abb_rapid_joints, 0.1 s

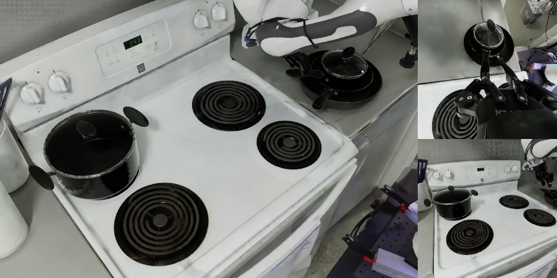R joints -8 17 13 -99 -32 94 -64, 559 -91 157, -27 -50 -83, -95 27 14, 50. Camera 111 781 895, 45 -49 -75, -73 -68 0
MoveAbsJ [-8.3,16.9,13.5,-99.3,-32.2,94.4,-63.6], vmax, fine, tool0;
g_MoveTo 50.0;

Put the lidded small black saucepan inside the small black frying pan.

MoveAbsJ [-7.7,18.3,13.6,-97.4,-31.0,92.5,-61.5], vmax, fine, tool0;
g_MoveTo 49.6;
